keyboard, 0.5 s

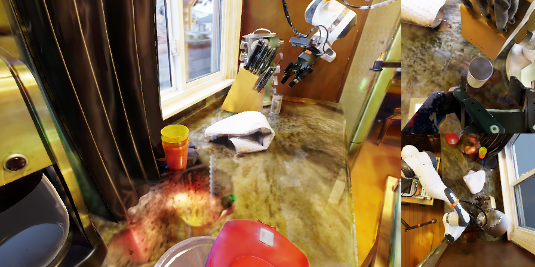R 397 235 913, -58 80 -12, -19 0 98, 62. Camera 376, -1 48 88, 100 1 0

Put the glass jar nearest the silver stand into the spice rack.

> a1
